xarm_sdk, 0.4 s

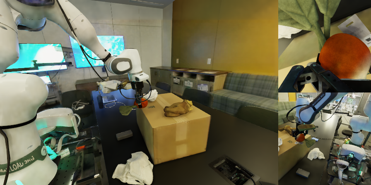R 521 188 315, 12 -1 -99, 52 85 5, 72. Camera 270 -430 613, 35 89 -31, 92 -38 -6
arm.set_servo_cartesian([520.7, 188.3, 315.1, 176.9, 6.0, 148.5])
arm.set_gripper_position(726)

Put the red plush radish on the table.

arm.set_servo_cartesian([457.0, 197.1, 289.5, 174.7, 4.9, 144.7])
arm.set_gripper_position(333)
